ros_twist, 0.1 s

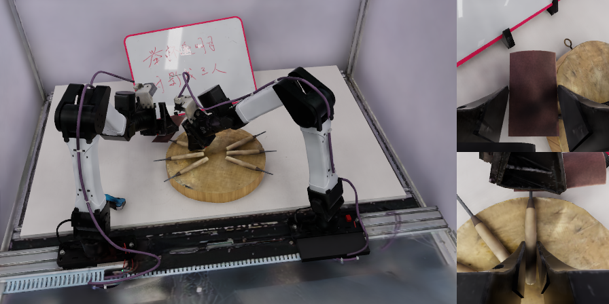R 323 35 63, 41 64 -64, 84 -54 0, 15. L 416 106 65, 63 -66 -40, -55 -75 38, 66. Camera -739 62 1041, 72 -10 -69, -13 -99 0

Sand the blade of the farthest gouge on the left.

right_twist: {linear: {x: 0.000, y: 0.000, z: 0.000}, angular: {x: 0.00, y: 0.00, z: 0.00}}
right_gripper: {position: 0.000}
left_twist: {linear: {x: -0.110, y: 0.060, z: -0.059}, angular: {x: 0.18, y: 0.36, z: -0.07}}
left_gripper: {position: 0.046}
